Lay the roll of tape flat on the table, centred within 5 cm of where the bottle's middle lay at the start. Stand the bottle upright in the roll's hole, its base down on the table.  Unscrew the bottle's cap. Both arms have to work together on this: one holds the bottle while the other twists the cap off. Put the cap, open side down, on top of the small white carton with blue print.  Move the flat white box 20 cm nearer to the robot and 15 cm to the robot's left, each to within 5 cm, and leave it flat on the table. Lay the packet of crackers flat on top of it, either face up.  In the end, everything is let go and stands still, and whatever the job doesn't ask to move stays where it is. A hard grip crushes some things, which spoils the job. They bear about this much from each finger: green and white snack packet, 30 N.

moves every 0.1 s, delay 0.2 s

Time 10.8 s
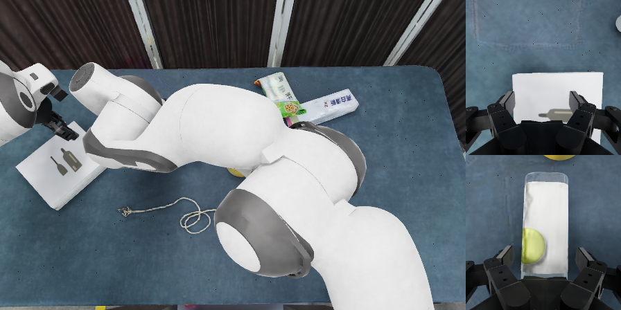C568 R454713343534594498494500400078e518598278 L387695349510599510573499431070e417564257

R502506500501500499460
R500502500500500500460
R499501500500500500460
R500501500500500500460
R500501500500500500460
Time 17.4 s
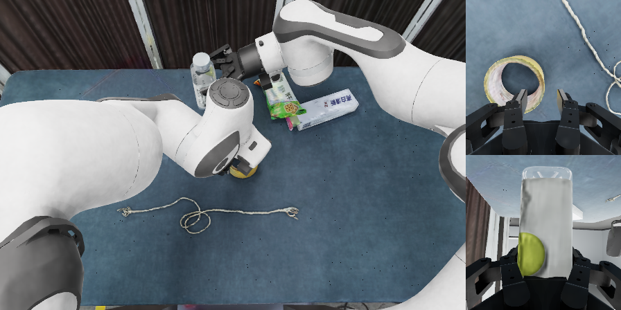C568 R477674372408535481520500402053e588606288 L498703326500600498439499421040e445563256

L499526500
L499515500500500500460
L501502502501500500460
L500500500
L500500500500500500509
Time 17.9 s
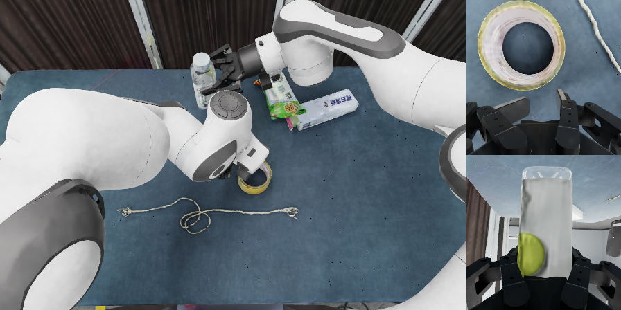C568 R477674372408535481520500402053e588606288 L498712327501600499439499421032e446568264

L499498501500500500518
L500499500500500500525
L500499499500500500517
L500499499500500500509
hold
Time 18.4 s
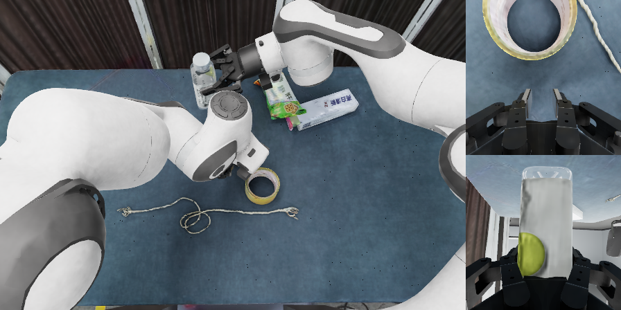C568 R477674372408535481520500402053e588606288 L498712327501600499439499421032e446568263

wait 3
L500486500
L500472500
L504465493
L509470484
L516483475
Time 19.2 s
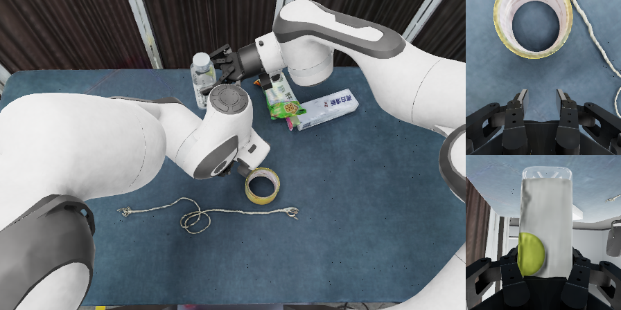C568 R477674372408535481520500402053e588606288 L498704327501600499439500421037e445565259

L518489474
L511495484
L509495487
L508494488
L512493483
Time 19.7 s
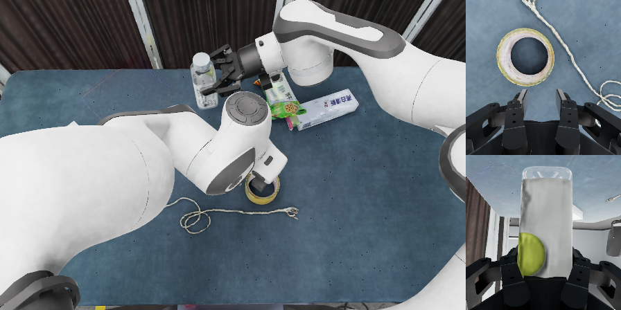C568 R477674372408535481520500402053e588606288 L505696317501600499439499421037e447560248

L508496489
L504498494
L504498494
L507497491
L506496492
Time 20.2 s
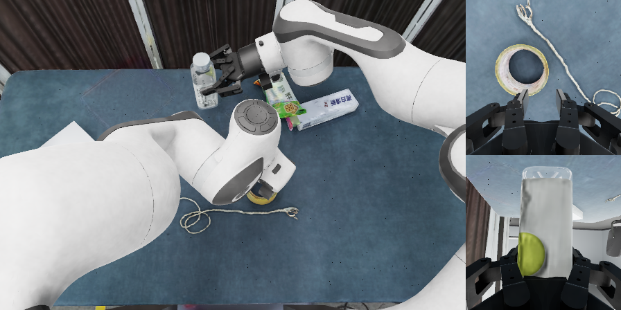C568 R477674372408535481520500402053e588606288 L508694311501600499439499421037e447558244

L504497495
L504498496
L504498494
L504498494
L502498497
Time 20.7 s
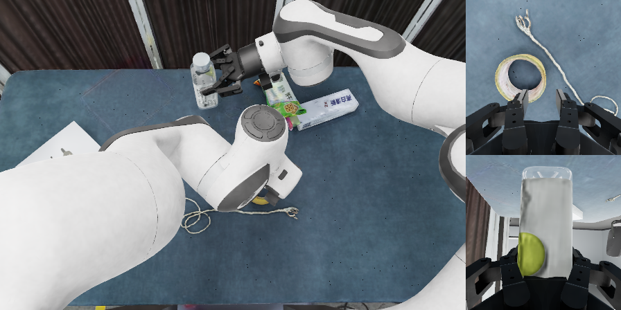C568 R477674372408535481520500402053e588606288 L511693308501600499439499421037e448558241

hold
hold
hold
L500507500
L500515500
L501526501
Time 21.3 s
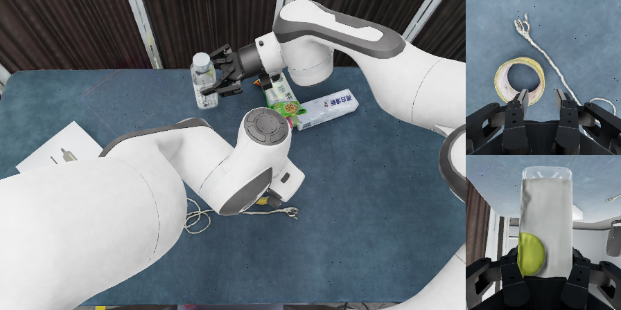C568 R477674372408535481520500402053e588606288 L512692306501600499439499421037e448558241

L501532502
L501532502
L501530502
L502525501
L502521501
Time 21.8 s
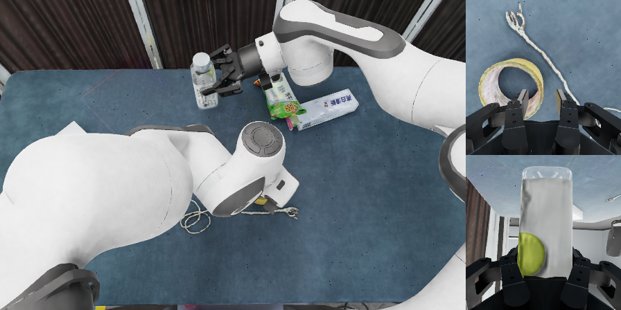C568 R477674372408535481520500402053e588606288 L511706306501600498439499421037e450562252

L502511502501500501463
L502504502501500501463
L501500501501500500466
L500500500500500500475
L499500500500500500484
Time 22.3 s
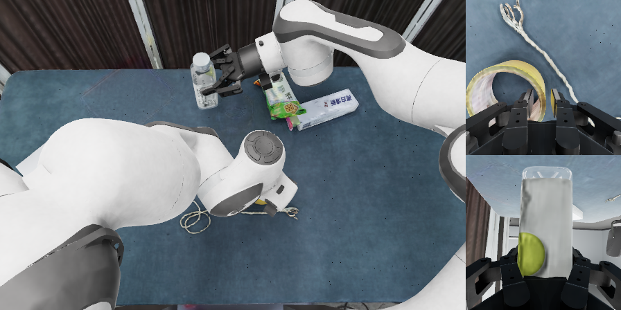C568 R477674372408535481520500402053e588606288 L512712306500600499439499421020e452565258

L500500500500500500491
L500500500500500500491
L500500500500500500491
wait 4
L500491500
L500481500
L494475503
L488477504
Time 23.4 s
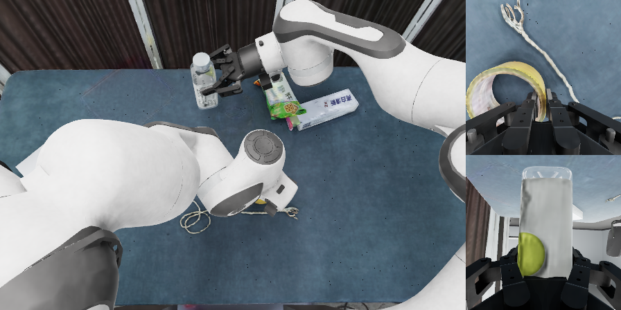C568 R477674372408535481520500402053e588606288 L512711307500600499439499421009e451565257

L477490509
L471498512
L468502515
L470501515
L471499514
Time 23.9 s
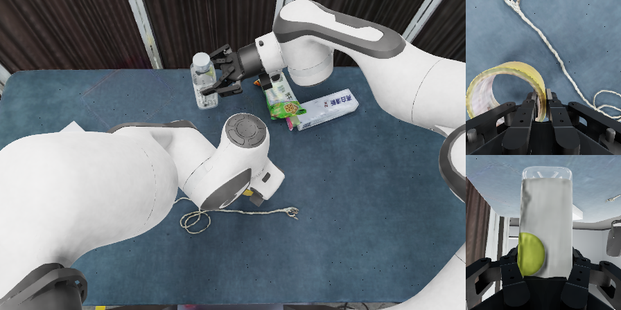C568 R477674372408535481520500402053e588606288 L502704311499600499439499421009e447561250

L471500514
L470500515
L470501515
L470500514
L471500514
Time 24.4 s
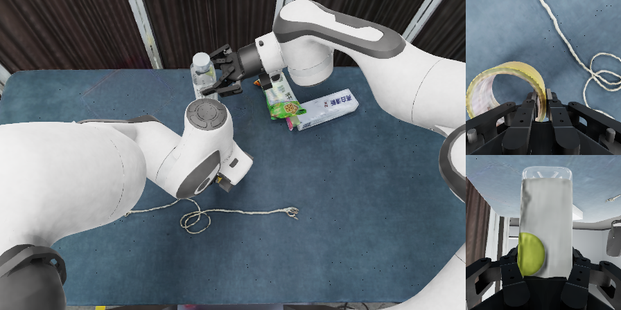C568 R477674372408535481520500402053e588606288 L486704319499600499439499421009e443560250

L470500514
L470500515
L470500515
L471501516
L474502514
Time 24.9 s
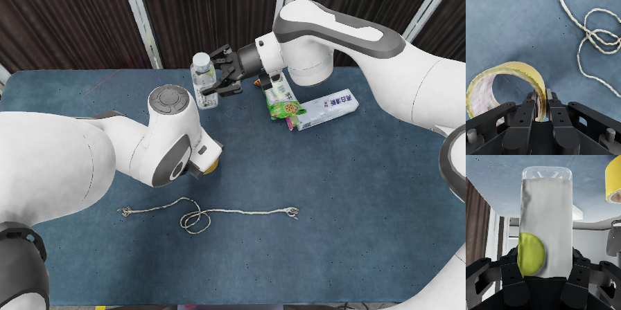C568 R477674372408535481520500402053e588606288 L469704326499600499439499421009e439560251

L478502512
L483501509
L491500505
L493501505
L493501505
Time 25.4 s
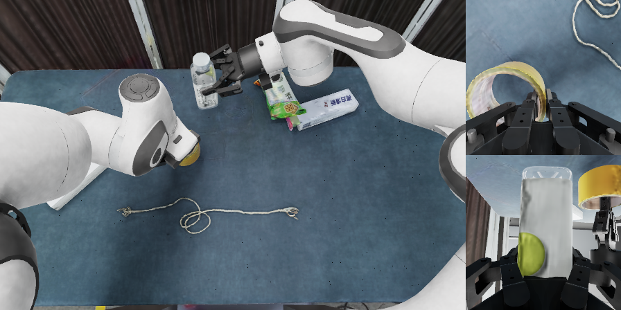C568 R477674372408535481520500402053e588606288 L457704332500600499439499421009e435561253

L490501506
L491501505
L494501503
L495501503
L494501504
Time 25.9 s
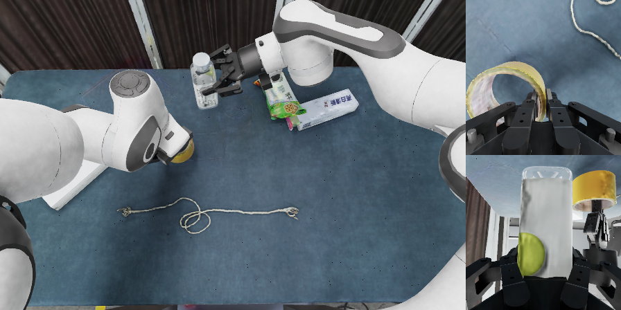C568 R477674372408535481520500402053e588606288 L453704334500600499439499421009e434561253

L494501504
L496501503
hold
hold
hold
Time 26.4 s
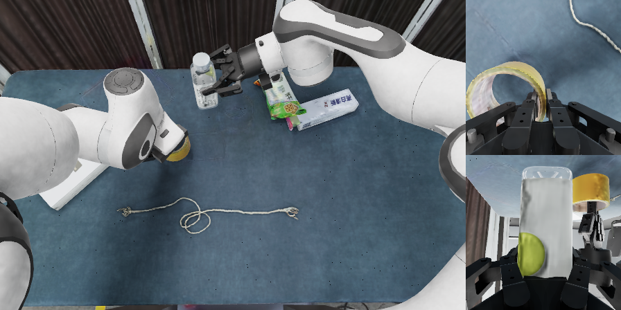C568 R477674372408535481520500402053e588606288 L450704335500600499439499421009e433561254

hold
hold
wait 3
L501504500
L501508500
L500513500
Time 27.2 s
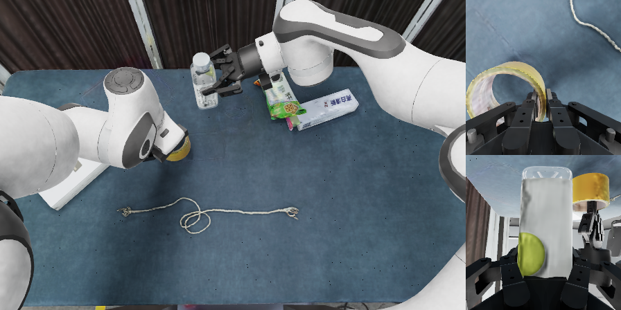C568 R477674372408535481520500402053e588606288 L451704335500600499439499421009e433562255

L499515501
L499515501
L500515501
L500509501
L499504501
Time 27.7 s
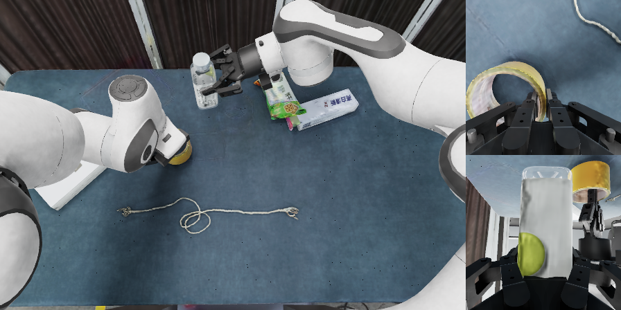C568 R477674372408535481520500402053e588606288 L451711335500600498439499421009e433564259

L499500501501500500531
L499500501501500500531
L500500500500500500530
L499500499500500500521
L499486500500500500513
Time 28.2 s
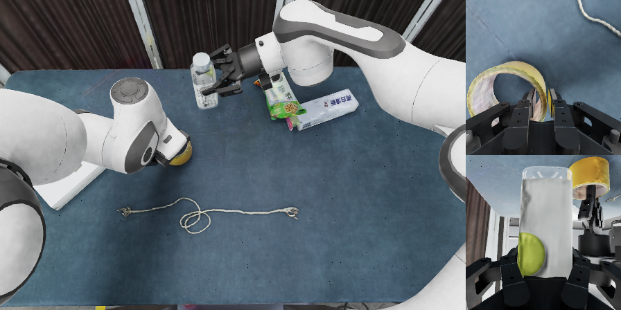C568 R477674372408535481520500402053e588606288 L451712335500600499439499421023e433565260

L500472500500500500505
L500461499500502500520
L501461498500505500520
L500471498499504500520
L500472500499509500513
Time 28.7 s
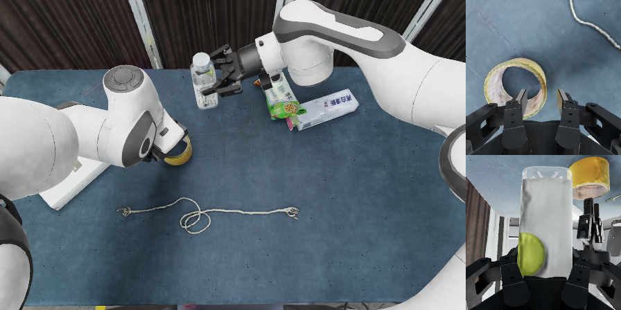C568 R477674372408535481520500402053e588606288 L451701336500600500437500422043e434561252

L501469503499516499505
L502466504500518499500
L500466503499517500500
R495502494 L501469503499517500500
R490503488 L502468503499518499500
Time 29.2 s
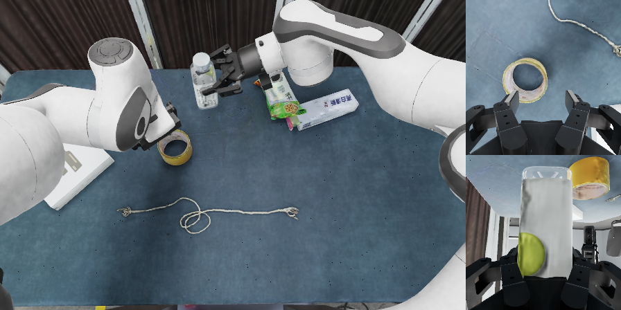C568 R477674372408535481520500402053e588606288 L451685338499600500420499440060e436557241

R483505480 L502467503500518499500
R481505476 L501468502500518500500
R480505474 L501468503499518500500
R480505475 L501468503499518499500
R480505477 L501467503499518499500
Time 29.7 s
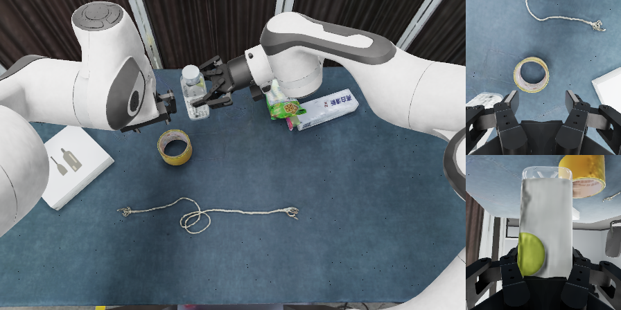C568 R470676363408535481520500402053e588604287 L451669340499600500405499470060e438555233

R480505476 L501468503500518499500
R489503486 L502481501500510500500
R490502488 L501484501500508499500
R490502489 L501484501499511500500
R486503484 L501478502499511500500
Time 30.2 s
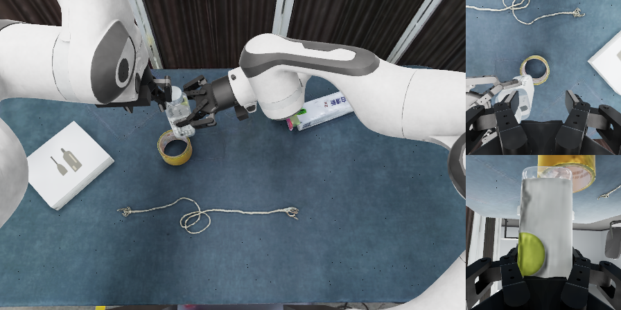C568 R461678352408535481520500402053e588602287 L451655342499600500400499497060e439554228

R491502492 L501486500499506500500
R495500496 L505496500500503500500
R495501495 L507499500
R493502492 L509497502500502499500
R493501494 L507497502
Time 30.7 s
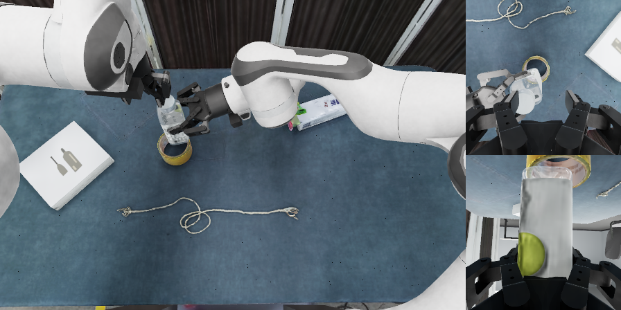C568 R457679347408535481520500402053e587602287 L452649343499600499400499510060e439554228

R495501496 L506498501500501500500
R495501496 L507498501500502500500
R494501495 L507497501
R494500496 L505497501
R497500498 L503499501
